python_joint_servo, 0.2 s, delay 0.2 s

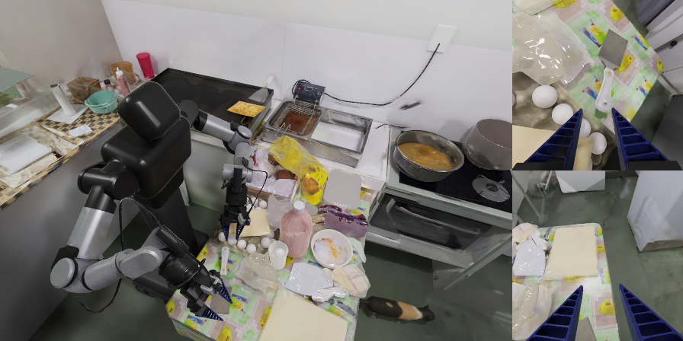R joints -19 -66 -6 -124 -45 76 -51, 486 -376 251, 79 -7 -61, -9 -100 0, 51. L joints -56 35 -49 -106 63 66 62, 357 -86 110, 15 -62 -77, -70 -62 36, 43. Camera 661 -565 1108, -26 64 -72, 93 38 0
right.servo_j([-0.334, -1.147, -0.105, -2.158, -0.788, 1.330, -0.892])
right.gripper.move(0.051)
left.servo_j([-0.975, 0.610, -0.851, -1.853, 1.092, 1.145, 1.080])
left.gripper.move(0.043)

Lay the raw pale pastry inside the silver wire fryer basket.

right.gripper.move(0.050)
left.servo_j([-0.766, 0.758, -0.663, -1.974, 1.204, 1.139, 0.957])
left.gripper.move(0.044)
